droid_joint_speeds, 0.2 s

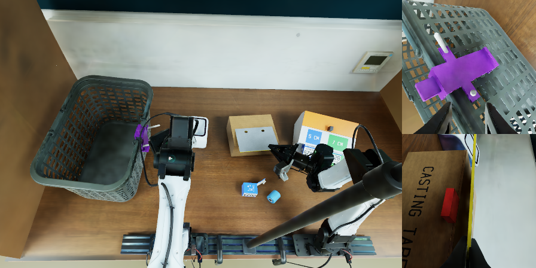R joints 1 107 22 69 -53 -99, 345 -105 118, 56 81 -16, 12 11 99, 4. L joints -4 56 66 -61 -29 64, 249 321 293, 57 46 -68, -58 -36 -73, 29. Camera -119 211 940, 54 -3 -84, 0 -100 4

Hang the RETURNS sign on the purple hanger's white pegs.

[-0.13, -0.70, -0.03, -0.74, -0.13, -0.03, 1.00, 0.00, 0.00, 0.00, 0.00, 0.00, 0.00, 0.71]
